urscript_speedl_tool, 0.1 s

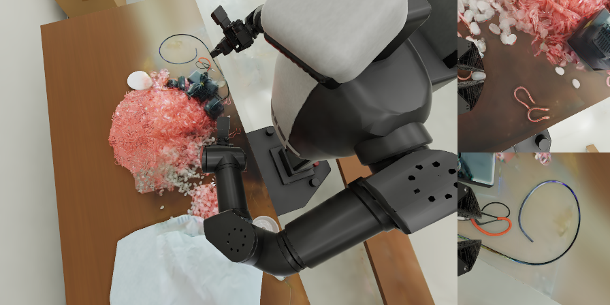R -74 830 751, -51 77 39, 61 0 79, 25. L -21 907 296, 2 91 42, 100 0 -5, 10. Camera 943, 0 96 28, 100 0 0

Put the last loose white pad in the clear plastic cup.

speedl(in_tool([0.000, 0.000, 0.000, 0.00, 0.00, 0.00]), a=5) # right
rq_move(182) # right
speedl(in_tool([-0.042, 0.034, -0.027, 0.00, -0.18, 0.00]), a=5) # left
rq_move(255) # left
